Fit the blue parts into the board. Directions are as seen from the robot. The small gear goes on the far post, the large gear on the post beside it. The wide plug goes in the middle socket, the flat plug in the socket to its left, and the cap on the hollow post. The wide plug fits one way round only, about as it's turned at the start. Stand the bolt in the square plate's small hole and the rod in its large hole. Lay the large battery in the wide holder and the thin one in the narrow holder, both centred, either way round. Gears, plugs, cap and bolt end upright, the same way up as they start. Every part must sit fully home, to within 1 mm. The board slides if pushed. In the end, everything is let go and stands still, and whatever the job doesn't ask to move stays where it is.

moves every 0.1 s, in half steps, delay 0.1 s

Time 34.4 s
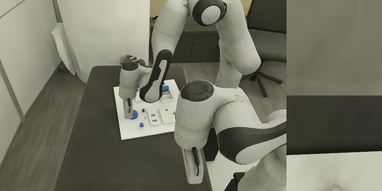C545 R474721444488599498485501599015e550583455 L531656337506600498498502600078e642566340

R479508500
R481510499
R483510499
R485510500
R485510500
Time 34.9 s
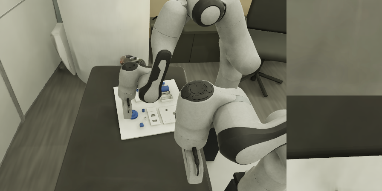C545 R473721444487599497485501599015e549583455 L531656337506600498498502600078e642566340

R485510500
R487510500
R492504500
R494498500
R496494499
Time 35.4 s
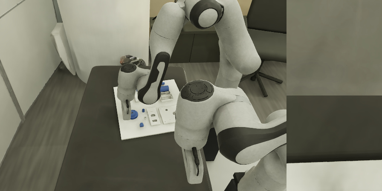C545 R472723444488599498485500599015e548585454 L531656337506600498498502600078e642566340

R496492499
R496492499
R496492499
R498494499501500498490
R502498499
R504500499502500493490
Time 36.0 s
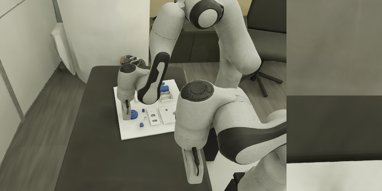C545 R472723444488599499485500599015e547585454 L531656337506600498498502600078e642566340

R504504501502500491490
R506508500502500491490
R506510500502500491490
R508512500
R509514502
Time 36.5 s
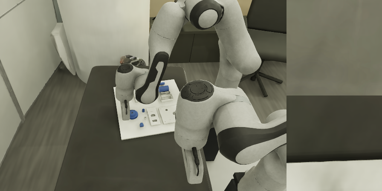C545 R472723444493600500485499599015e547585454 L531656337506600498498502600078e642566340

R509516502
R509518502
R509518502
R509520502
R509518502
R509518502
R509516502
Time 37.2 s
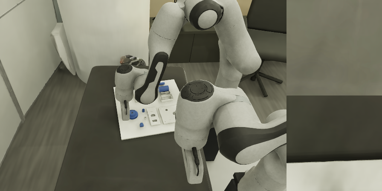C545 R472723444493600500485499599015e547586454 L531656337506600498498502600078e642566340

R509516502
R509514502
R509510502
R506506500
R506502500
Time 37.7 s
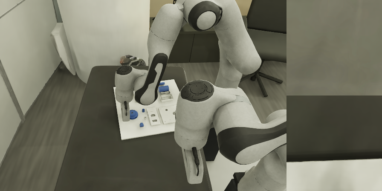C545 R472725444494600500485499599015e546587454 L531656337506600498498502600078e642566340

R506502500
R506502500
R506502500
R506502500
R506502500
R506502500
R506502500
R502500501500500500514
R500498500500500500513
R500488500500500500512
R498472499
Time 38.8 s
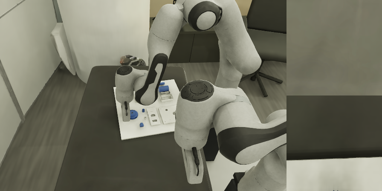C545 R473725444495600500485499599028e546586454 L531656337506600498498502600078e642566340

R501446496
R506422492
R534406475499498498500
R565396460
R589410449500498494500
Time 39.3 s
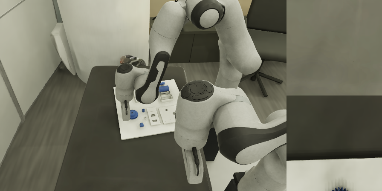C545 R473721442494600500484499599028e549584453 L531656337506600498498502600078e642566340

R601426445500500494500
R600442450500500494500
R590458459500500494500
R576468467
R563472473
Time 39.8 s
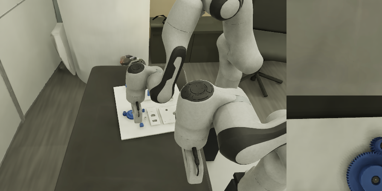C545 R488713432497600500484499599028e560575451 L531656337506600498498502600078e642566340

R550474477501500498500
R535474484
R527474486
R524474489
R522476489
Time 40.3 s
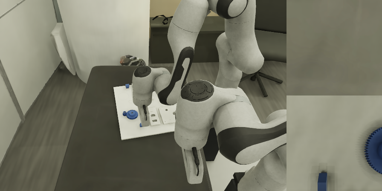C545 R496714428499600501483499599028e564573449 L531656337506600498498502600078e642566340

R522476489498500501500
R520476490
R519476488
R517476489
R512474492
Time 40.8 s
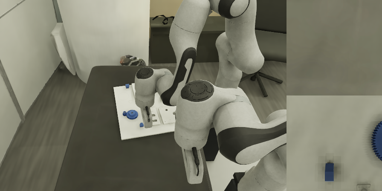C545 R499714426501600502483499599028e564573449 L531656337506600498498502600078e642566340

R508474493
R505474496
R503474497
R503474497
R505476496
R506482498
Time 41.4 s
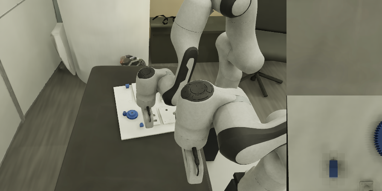C545 R500713425500600501483499599028e566572449 L531656337506600498498502600078e642566340

R504490501
hold
hold
R498506501
R496506501
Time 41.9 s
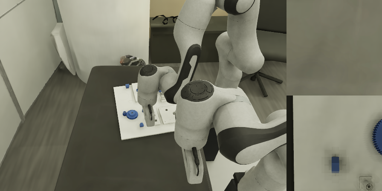C545 R501710425498600500483499599028e568570450 L531656337506600498498502600078e642566340

R496506501
R496506501
R496506501
R498506501
R498506499
R497504497
R497504497
R495504497
R495502497
R496502499
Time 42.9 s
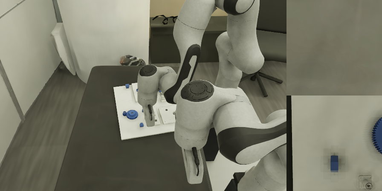C545 R501711426499600501483499599028e568571450 L531656337506600498498502600078e642566340

hold
hold
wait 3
R491512498
R482526497
R476540495500498500500
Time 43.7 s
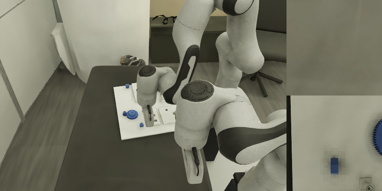C545 R500711425499600501484499599028e567571449 L531656337506600498498502600078e642566340

R472550496
R474546495
R476542497
R480536497
R482530497499496502500
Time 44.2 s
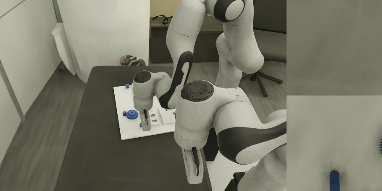C545 R497718425501600501484499599028e560576447 L531656337506600498498502600078e642566340

R487524498499496504500
R487520498497496505500
R489520499497496505500
R489518499497496505500
R492516500497496505500
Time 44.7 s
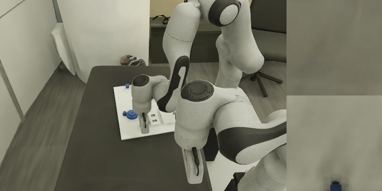C545 R496722424502600501484499599028e557579446 L531656337506600498498502600078e642566340

R492514500497496505500
R492510500497494505500
R492506500499494504500
R492502500499496504500
R492500500499496504500
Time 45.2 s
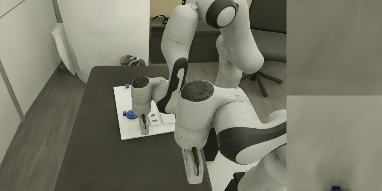C545 R496725424502600501484499599028e555580446 L531656337506600498498502600078e642566340

R494500502499496504500
R494500502499496504500
R494500502499496504500
R497502503
hold
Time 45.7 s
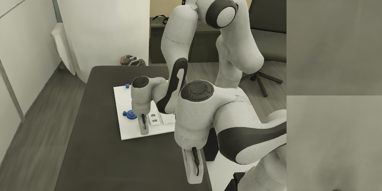C545 R495724424501600501483499599028e555580446 L531656337506600498498502600078e642566340

R501502504
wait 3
R504498499
R504498499
R504498499
R504498499
R504498499
hold
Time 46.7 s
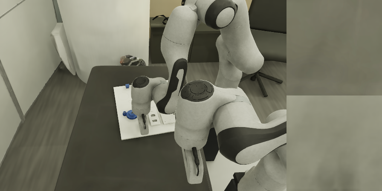C545 R495725424500600501482499598028e554581445 L531656337506600498498502600078e642566340

hold
hold
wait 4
R500496500500500500480
R500496500500500500480
R500496500500500500494
